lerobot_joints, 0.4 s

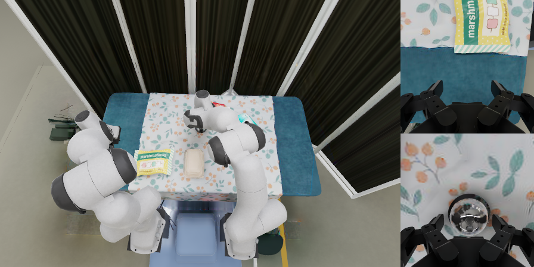R joints 25 39 -3 -103 3 142 63, 606 -5 28, 0 0 -100, -100 -5 0, 85. L joints 45 -6 -12 -148 -12 138 83, 362 461 143, 1 -13 -99, -100 -5 0, 85. Camera -104 -12 1237, 47 1 -88, 5 -100 2
{"right_j1.pos": 25.0, "right_j2.pos": 38.6, "right_j3.pos": -3.2, "right_j4.pos": -102.9, "right_j5.pos": 2.7, "right_j6.pos": 141.5, "right_j7.pos": 62.6, "right_grip.pos": 100, "left_j1.pos": 45.0, "left_j2.pos": -6.1, "left_j3.pos": -12.4, "left_j4.pos": -148.5, "left_j5.pos": -11.7, "left_j6.pos": 138.3, "left_j7.pos": 83.5, "left_grip.pos": 100}

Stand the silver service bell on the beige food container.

{"right_j1.pos": 25.0, "right_j2.pos": 38.1, "right_j3.pos": -3.1, "right_j4.pos": -103.6, "right_j5.pos": 3.0, "right_j6.pos": 141.2, "right_j7.pos": 62.4, "right_grip.pos": 100, "left_j1.pos": 45.0, "left_j2.pos": -6.1, "left_j3.pos": -12.4, "left_j4.pos": -148.5, "left_j5.pos": -11.7, "left_j6.pos": 138.3, "left_j7.pos": 83.5, "left_grip.pos": 100}
